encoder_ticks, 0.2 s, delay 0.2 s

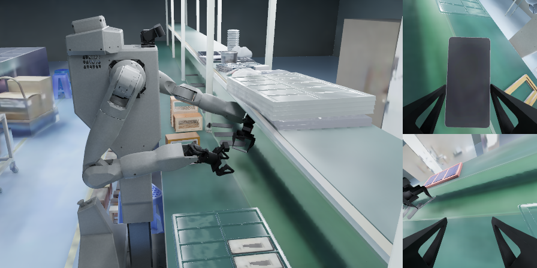R joints 27 -2 -1 128 -25 -41 0, 450 -181 166, 86 25 -45, 6 -92 -38, 89. L joints 53 36 -68 -61 24 -1 89, 588 134 117, -45 -63 -63, -89 38 26, 85. Camera 89 -1682 882, 14 93 -34, 99 -15 0
2354,2028,2034,3502,1766,1585,2049,89,2646,2461,1269,1349,2317,2039,3063,85

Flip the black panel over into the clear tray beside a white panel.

2332,2028,2048,3497,1635,1546,2017,89,2598,2507,1316,1282,2439,2188,3030,75
